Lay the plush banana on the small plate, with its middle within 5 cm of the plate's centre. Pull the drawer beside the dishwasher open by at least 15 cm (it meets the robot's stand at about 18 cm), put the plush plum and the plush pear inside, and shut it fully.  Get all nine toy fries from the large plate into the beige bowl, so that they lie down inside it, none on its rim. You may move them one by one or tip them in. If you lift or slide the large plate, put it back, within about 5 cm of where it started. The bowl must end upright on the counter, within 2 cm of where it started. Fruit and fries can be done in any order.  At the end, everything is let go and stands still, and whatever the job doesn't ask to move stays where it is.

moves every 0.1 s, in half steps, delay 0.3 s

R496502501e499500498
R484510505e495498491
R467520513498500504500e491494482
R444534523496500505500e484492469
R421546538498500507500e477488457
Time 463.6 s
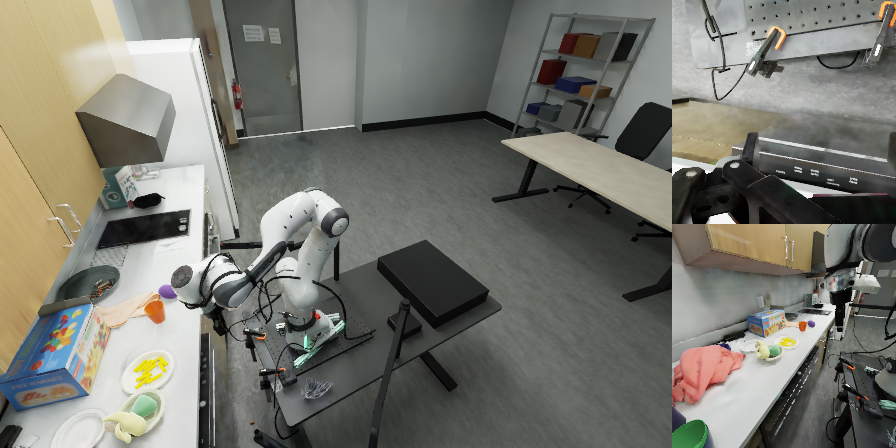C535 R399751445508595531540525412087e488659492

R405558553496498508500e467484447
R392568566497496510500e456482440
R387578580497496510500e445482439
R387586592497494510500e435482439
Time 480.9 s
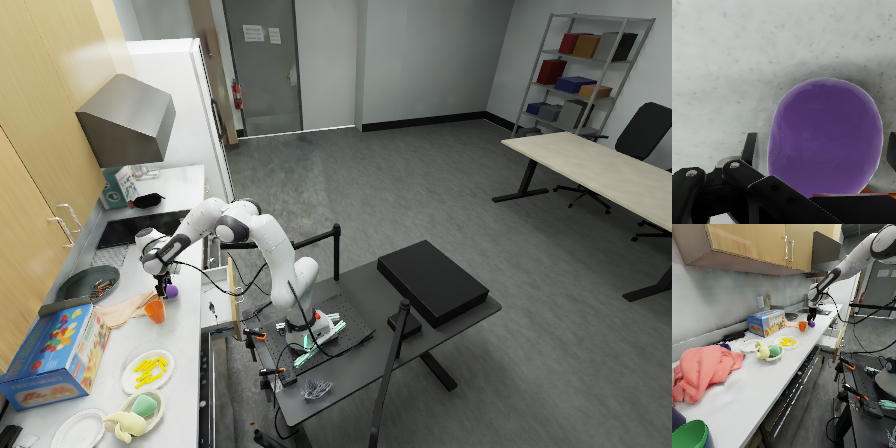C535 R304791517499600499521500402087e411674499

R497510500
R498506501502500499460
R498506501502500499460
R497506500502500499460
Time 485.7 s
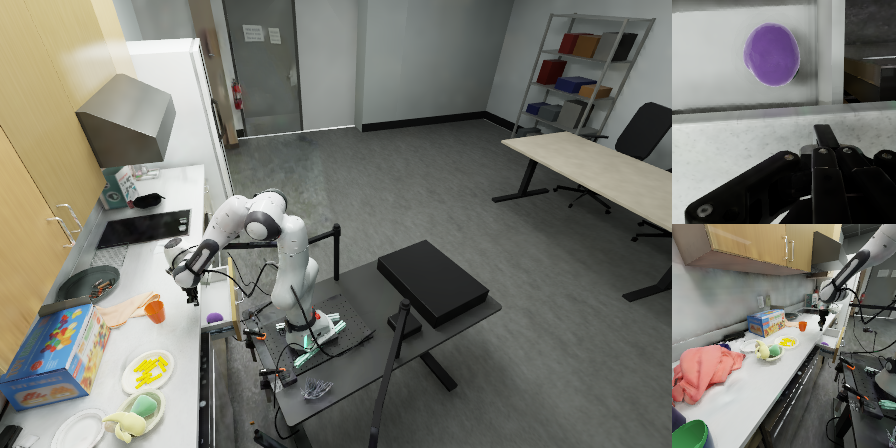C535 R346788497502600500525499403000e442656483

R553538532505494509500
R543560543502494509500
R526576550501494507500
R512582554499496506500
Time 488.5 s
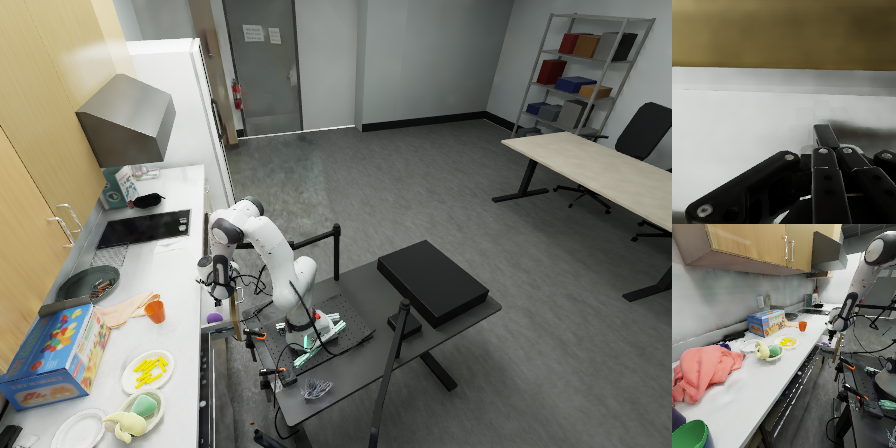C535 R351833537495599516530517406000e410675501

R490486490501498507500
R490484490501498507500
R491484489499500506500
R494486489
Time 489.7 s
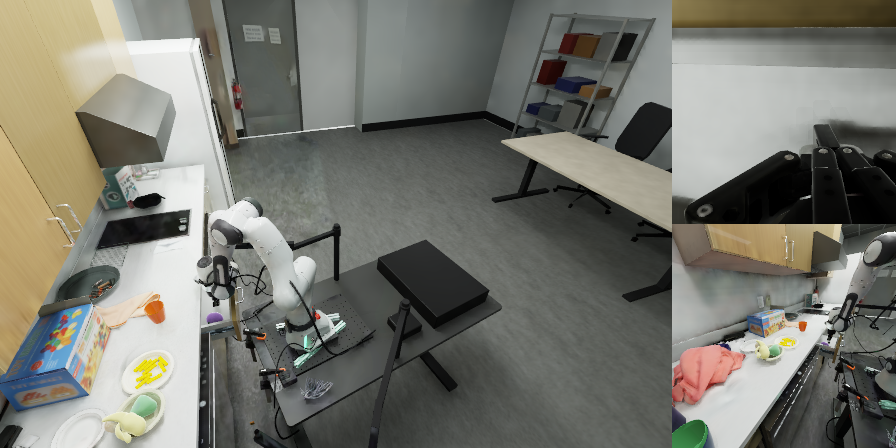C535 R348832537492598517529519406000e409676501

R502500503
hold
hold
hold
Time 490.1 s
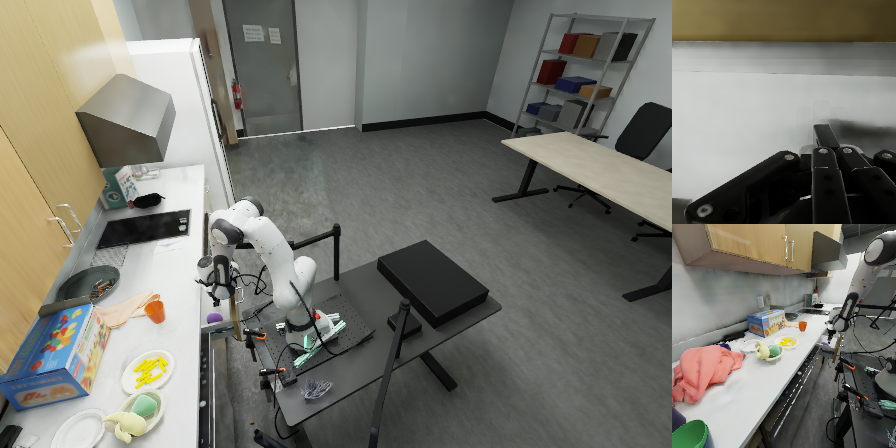C535 R349831536492598517529518406000e410675501

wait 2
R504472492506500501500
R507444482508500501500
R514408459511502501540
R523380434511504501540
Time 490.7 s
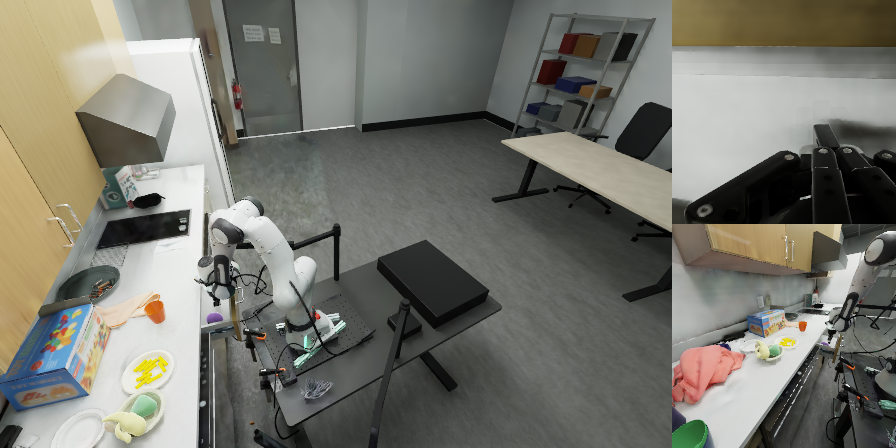C535 R349831536492598517529518406000e410674500

R530396414499504498540
R533422409488502497540
R535452417482502496540
R531474433482500496540
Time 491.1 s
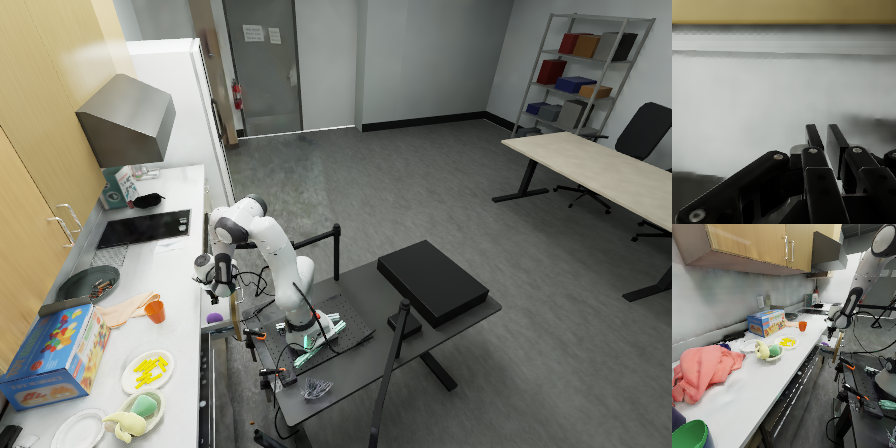C535 R349821532491597521530523407015e417669495

R525486453485500497540
R519490463488498497540
R512492470488498497532
R510494474489498499523
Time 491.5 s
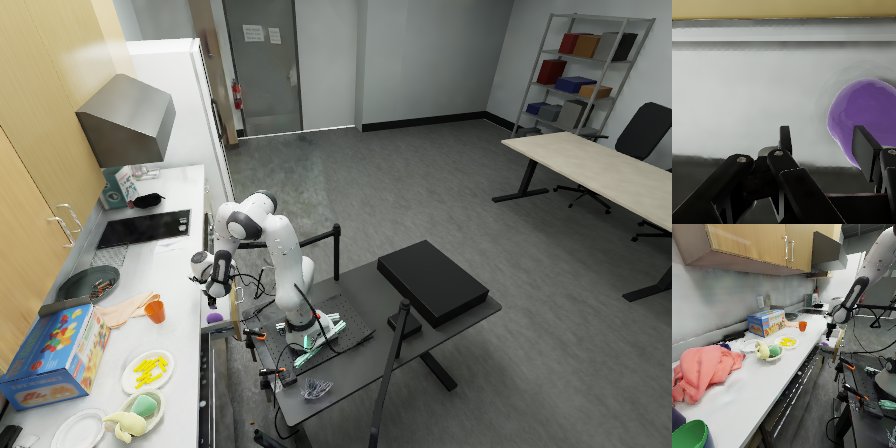C535 R353813519493599514529516406051e428662490

R507494477490500497514
R507494479492500499505
R507494479492500499500
R507494479492500499500
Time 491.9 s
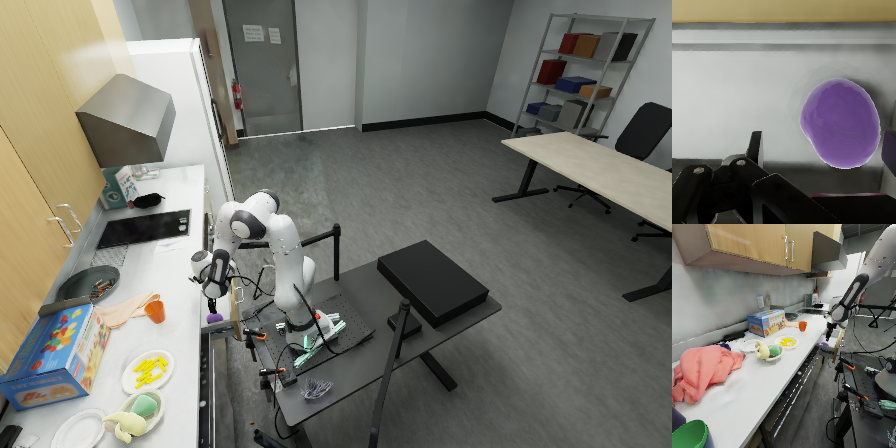C535 R355812515494599509530510405085e430660490

R507496482494500499500
R504496489
R502498493
hold
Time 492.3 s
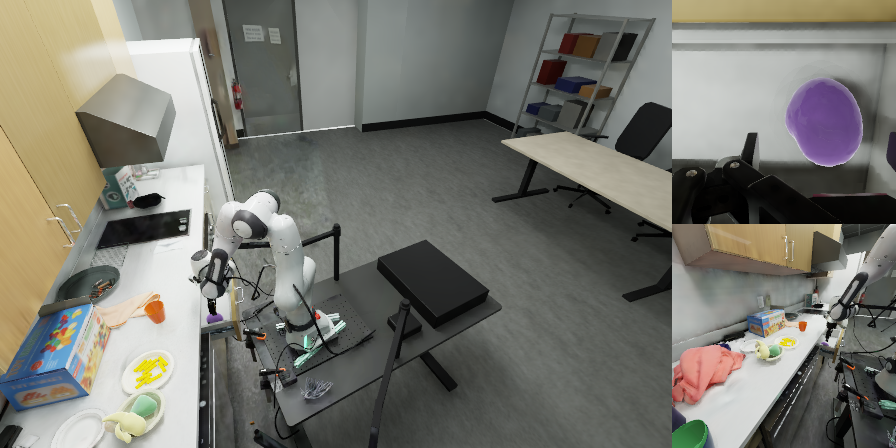C535 R356811512495600506530507405087e431660489

hold
hold
R496514498488500497500
R494528499479498496500
R487548503471494492500
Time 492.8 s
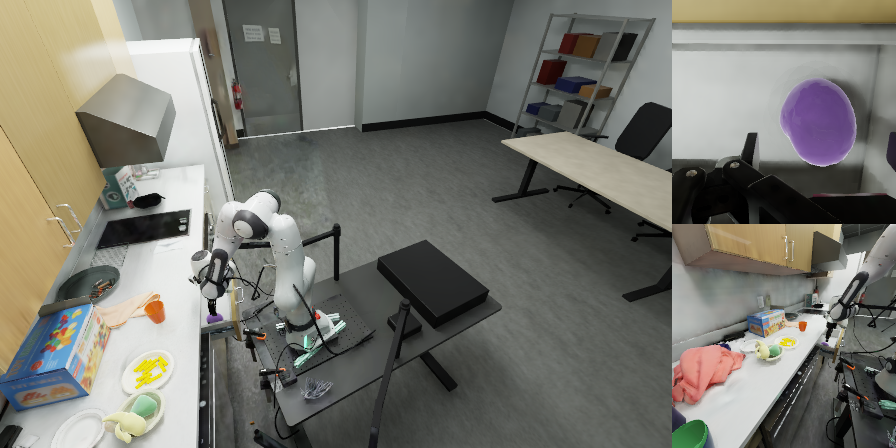C535 R356811511495600505530506405087e432660489

R478564507467494490500
R471578508466494488500
R466586506467494490500
R468586502474496492500
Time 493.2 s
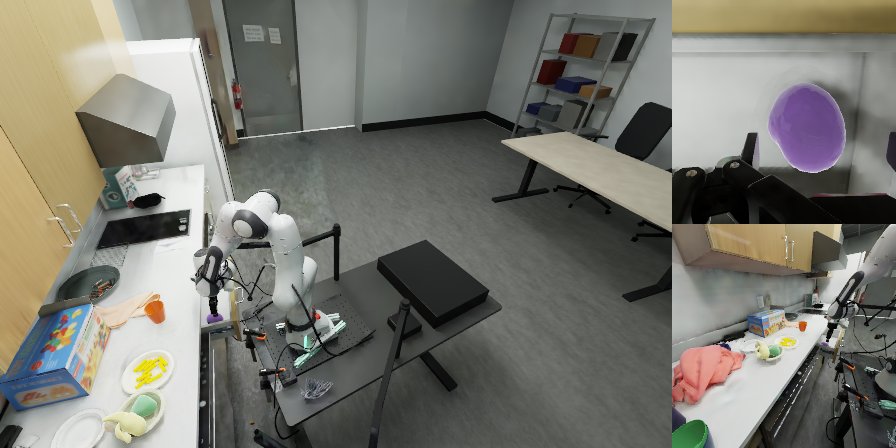C535 R358813510498600495531496405087e430660491

R472582496482498493500
R476564496489498496500
R479554493493500498500
R481546495
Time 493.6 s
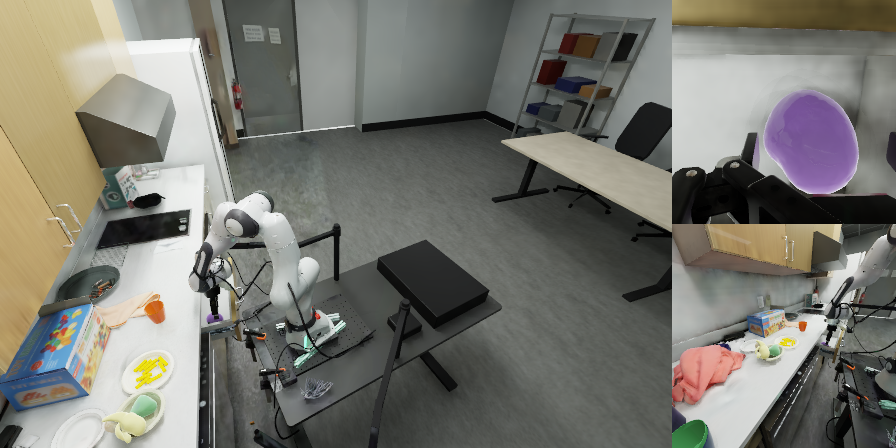C535 R357821510503598481533481408087e422666498

R483542498
R483540501
R482540503
R481540505
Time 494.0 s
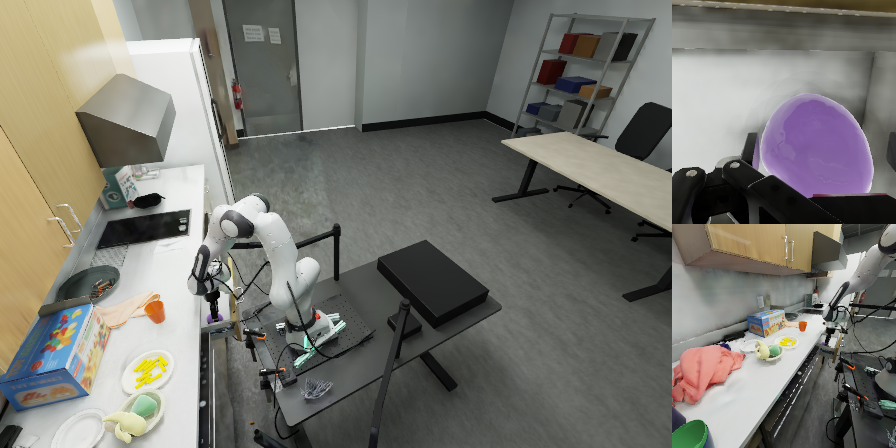C535 R356827509505597478534477409087e417670501

R482538506
R482536506
R482536506
R482530506
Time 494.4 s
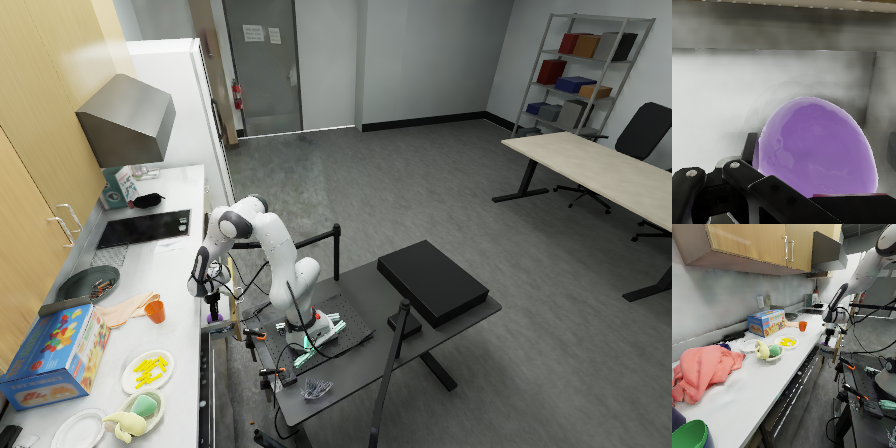C535 R356830508506597477534476409087e415671502

R483524508
R482522509501502504460
R482520509501502504460
R485520509501502504460
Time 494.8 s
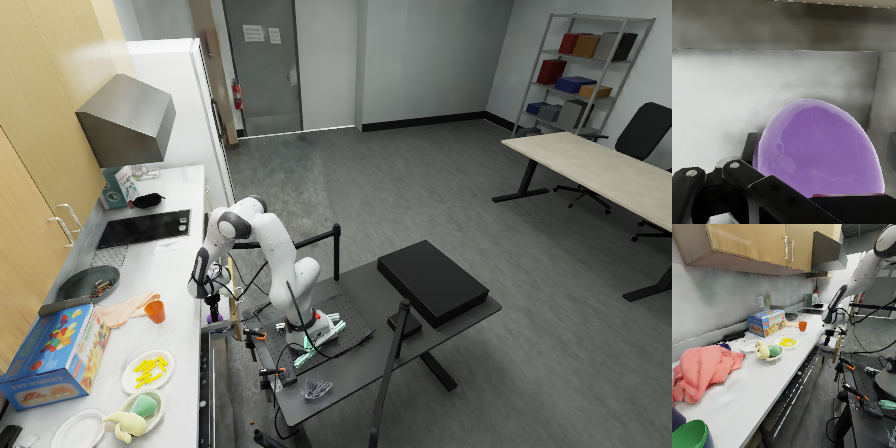C535 R356831507506597477534476409087e414672502

R485522509502502503460
R486522508502502503460
R488522507502502503460
R489520506501500502460
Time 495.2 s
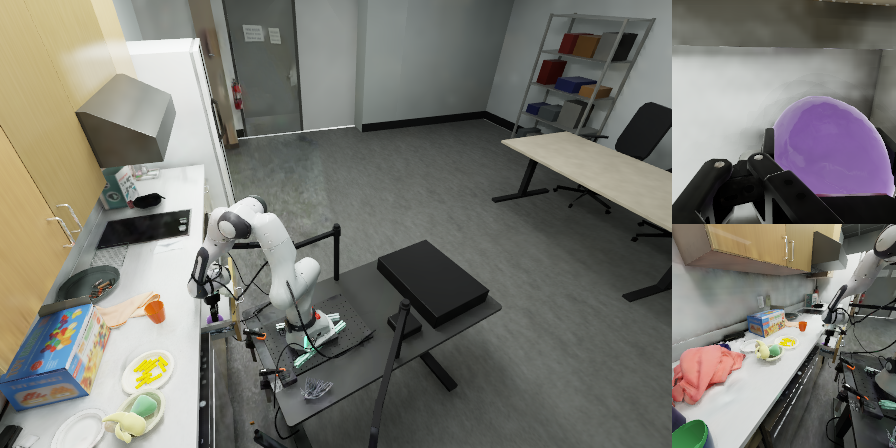C535 R356831508505597477534476409066e414672503

R491520505
R492520503
R492518503
R494518502
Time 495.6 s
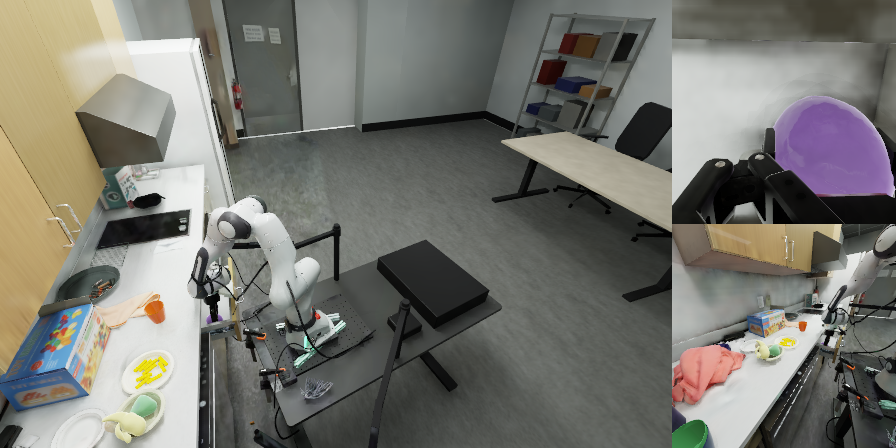C535 R355832508504597477534477409065e414672503

R495518504
R495518504
R495518504
R495518504
R495518504
R495518504
R497518502
R497518502
R497518502
R497518502
R497518502
R497518502
R497518502
R497500515503500500490
R498480530
R495478549514502505490
R497478568522504506490
R499480574531504507490
R502480572535506506490
R502482564536506507490
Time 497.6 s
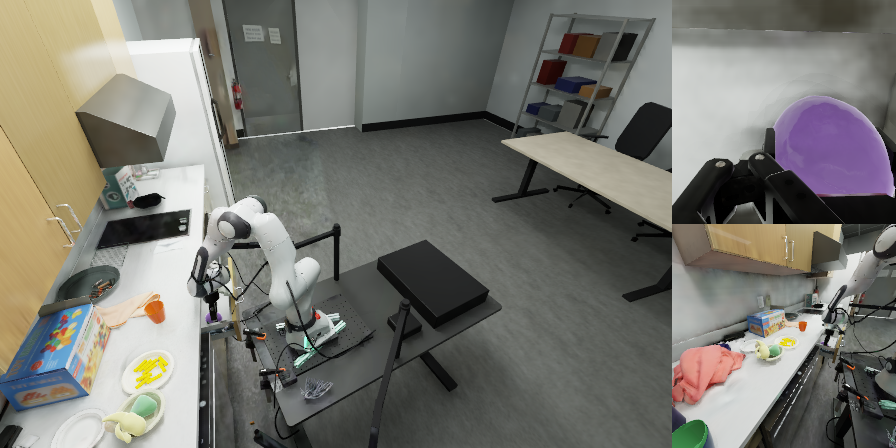C535 R353831512502598479533480408065e414673503

R503484556536506507490
R505484536526506505490
R503490530524504504490
R500494530519504505490
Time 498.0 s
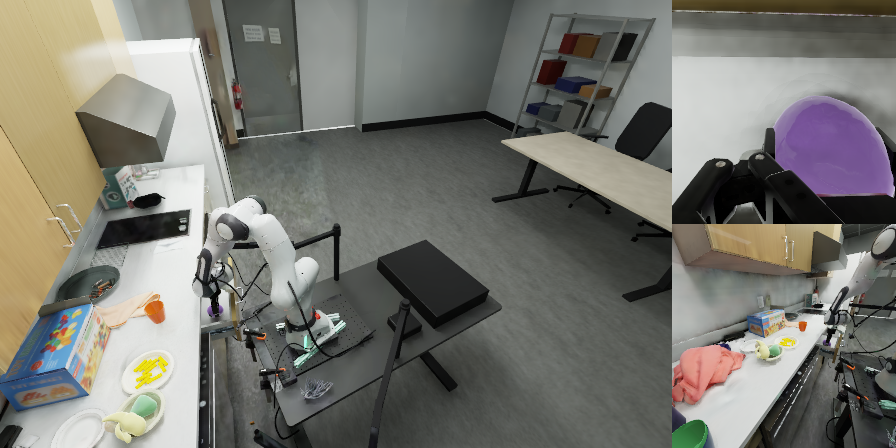C535 R351831524497600495532496405065e413673501

R499496531518504504490
R501500524515504503490
R500502520514502502490
R498502517512502503490
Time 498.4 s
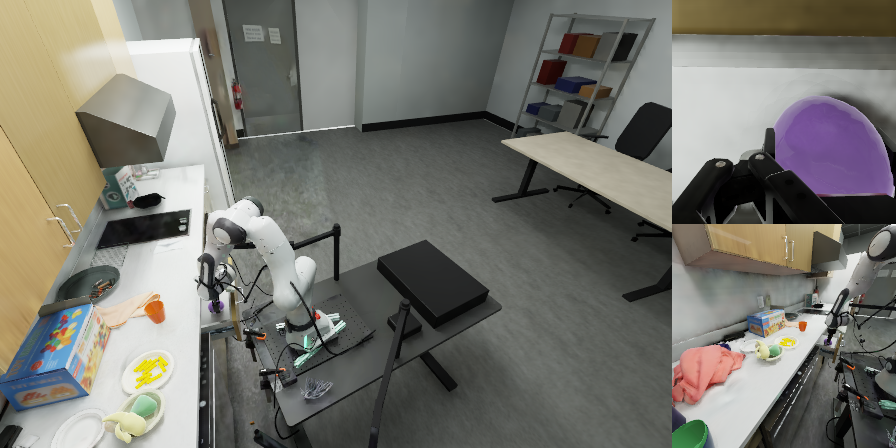C535 R350830530494600506531507405065e411673498

R497500515511502501490
R497500515510502503490
R495500516510502503490
R494500515510502503490
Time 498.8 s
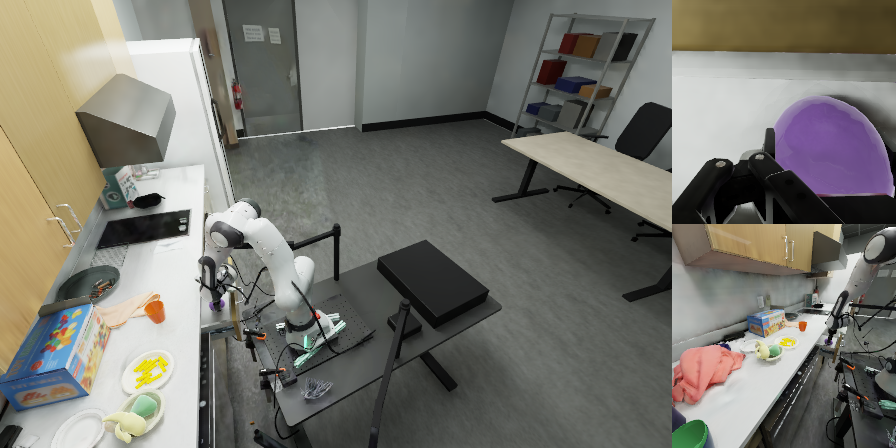C535 R350831534493599511531513406065e409674496

R496498511508502501490
R495498504506502501490
R496496501
R496494501
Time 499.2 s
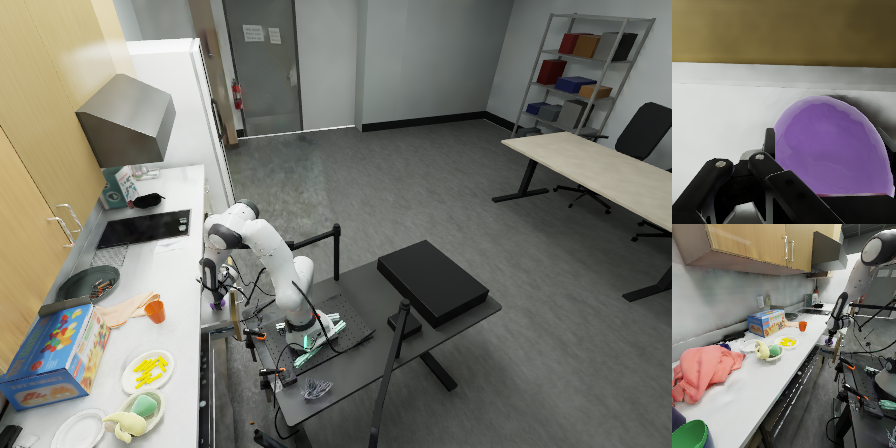C535 R350832536492599515530517406065e408675495

R496494501
R496494501
R496496498
hold
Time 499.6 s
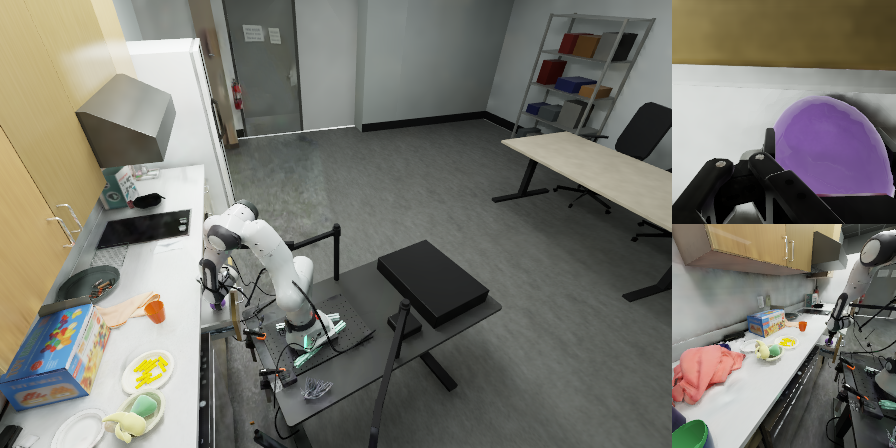C535 R350832537492598516530518406065e407676494

hold
hold
hold
hold
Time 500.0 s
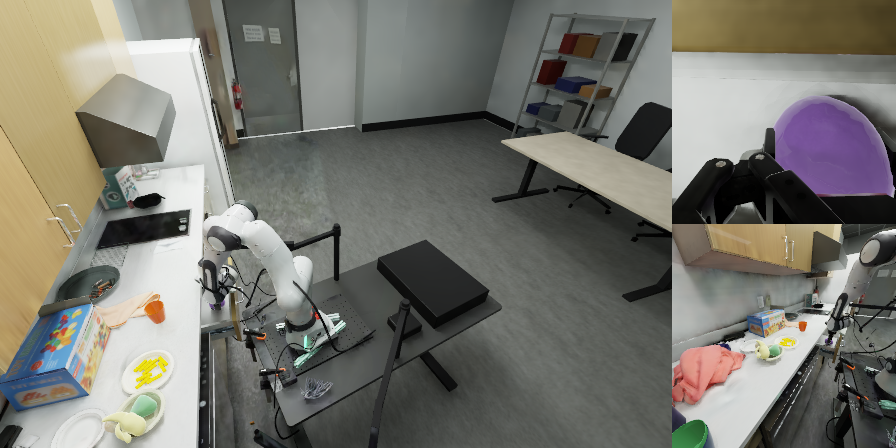C535 R349831536492598517529519406065e407676493

R500498500500500500523
R500498500500500500523
R500498500500500500523
R502500499500500500517
R502500499500500500508
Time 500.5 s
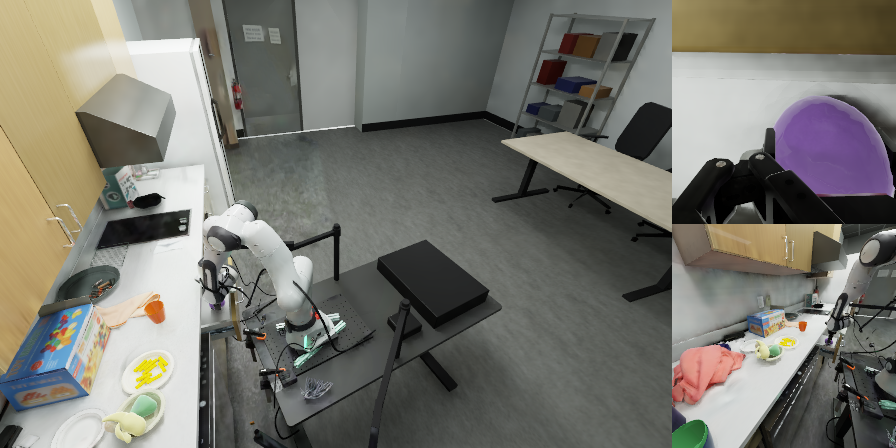C535 R349831537492598517529519406067e407676493

hold
hold
hold
hold
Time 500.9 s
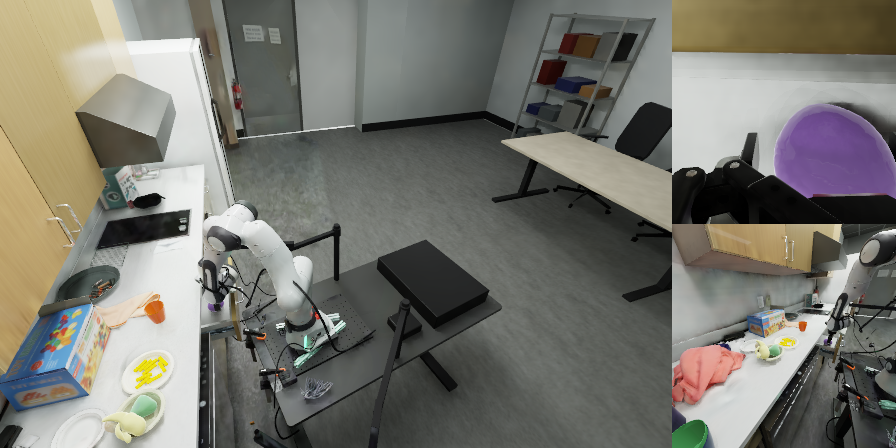C535 R349831537492598517529519406087e407676493

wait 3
R505476486503502500500
R509450473507504499500
R519422440503504498500
R532398407498504494500
R549392381487502490500
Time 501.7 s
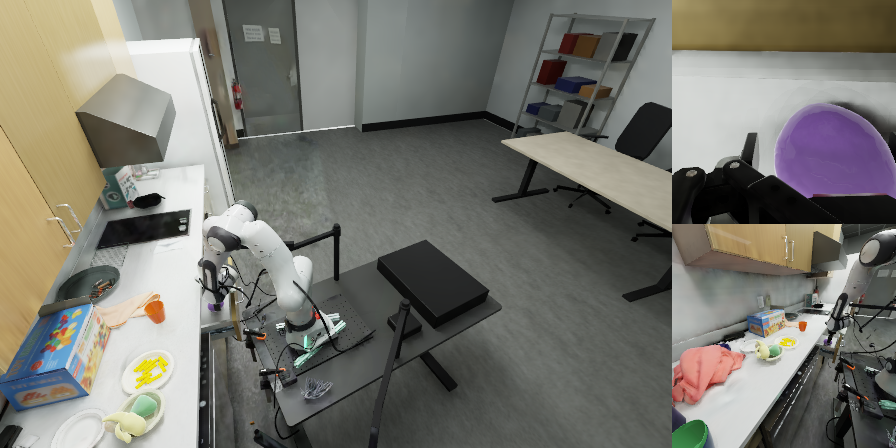C535 R349830537492598518529520406087e408675491

R562392368480500487500
R573396365475496487500
R574396367473494485500
R569390376473488488500
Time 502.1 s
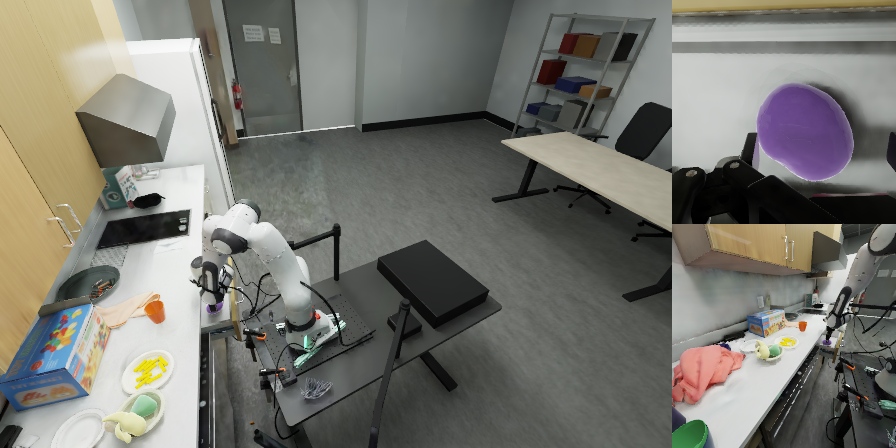C535 R350819526494598520529521407087e416667482

R561384382474484492500
R547390403478480497500
R537400423482476499500
R530430451487480500500
